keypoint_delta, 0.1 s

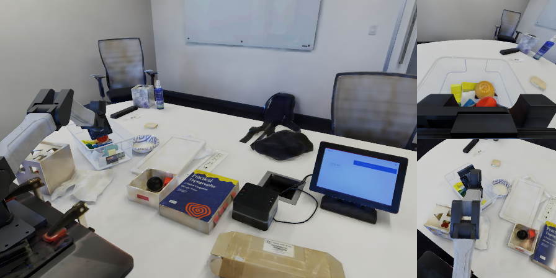R -508 547 1136, -40 45 80, 85 -16 51, 42. Camera 615, 0 44 90, 100 0 0

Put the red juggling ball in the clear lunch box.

R490508505510495509492498497
